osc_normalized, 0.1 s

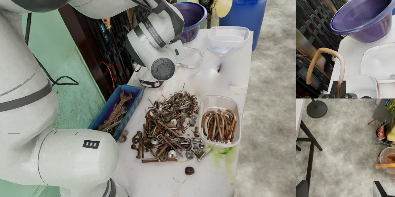R 349 -360 397, 48 -2 -88, 1 -100 3, 88. L 606 296 180, 84 33 -42, 12 -88 -46, 7. Camera -109 5 702, 60 34 -72, 33 -93 -16

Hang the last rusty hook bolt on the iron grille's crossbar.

[0.000, 0.000, 0.000, 0.000, 0.000, 0.000, -1.00, -0.002, 0.056, 0.024, -0.041, -0.073, 0.083, 0.99]
